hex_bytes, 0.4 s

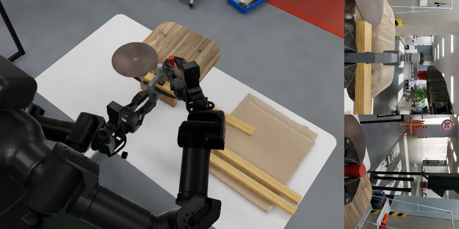R -12 930 819, -34 16 93, 94 -2 35, 18. L -81 1054 770, 56 7 82, 82 -1 -57, 14. Camera 1270, -1 84 54, 100 1 0

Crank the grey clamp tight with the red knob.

7D7685719800800800FFF7FE8137EF7F27FE7FDFFF
